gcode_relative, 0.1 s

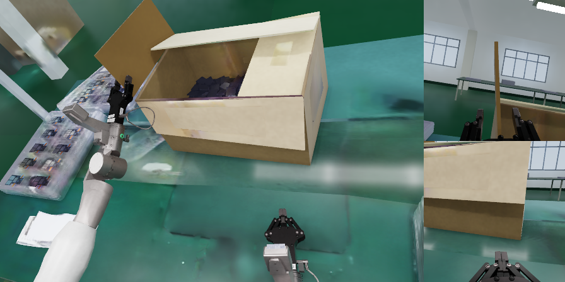R 431 -96 96, 99 16 0, 16 -99 0, 0. L 696 372 344, 93 1 37, -7 -98 20, 43. Camera 147 -209 759, 56 40 -73, 24 -92 -32

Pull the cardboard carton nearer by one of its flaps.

T2 G91 G1 X3.0 Y-0.5 Z0.0 A0.0 B0.0 C0.0 S43.6
